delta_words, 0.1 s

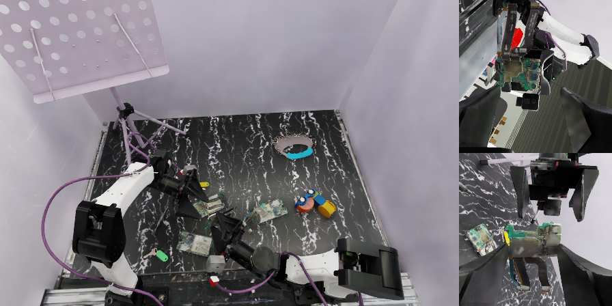R -63 788 269, -83 -5 56, 31 -87 39, 60. L -106 765 316, 91 31 -26, 39 -85 34, 77. Camera 974, -2 83 56, 100 3 0

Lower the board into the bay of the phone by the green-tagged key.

R right 5 up 21 away 5 tipaway 1 cw 2 tipleft 4 close 6 L up 8 near 4 tipnear 1 tipright 1 close 1
